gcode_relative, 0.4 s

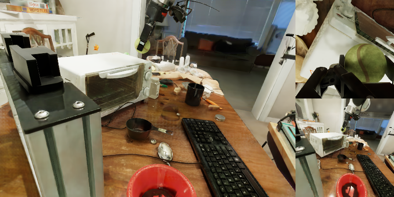R 710 -61 268, 33 3 -94, -26 96 -6, 65. Camera 433 566 375, 30 -85 -44, -92 -38 10

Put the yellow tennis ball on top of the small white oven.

G91 G1 X41.1 Y11.6 Z-5.0 A2.6 B-1.6 C-10.7 S25.2
